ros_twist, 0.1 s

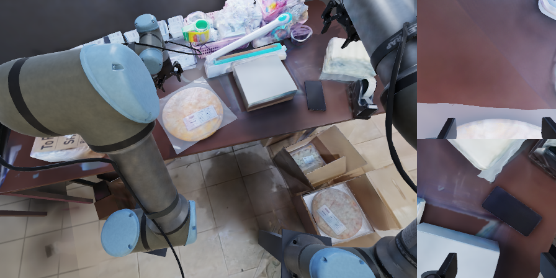R 713 -294 263, 0 -1 -100, -77 -64 1, 87. L 623 336 56, 0 0 -100, 73 -68 0, 88. Camera 82 0 759, 38 15 -92, 16 -98 -9

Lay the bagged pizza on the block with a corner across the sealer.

right_twist: {linear: {x: 0.000, y: 0.000, z: 0.000}, angular: {x: 0.00, y: 0.00, z: 0.00}}
right_gripper: {position: 0.088}
left_twist: {linear: {x: -0.004, y: -0.003, z: -0.125}, angular: {x: 0.00, y: 0.00, z: 0.00}}
left_gripper: {position: 0.088}
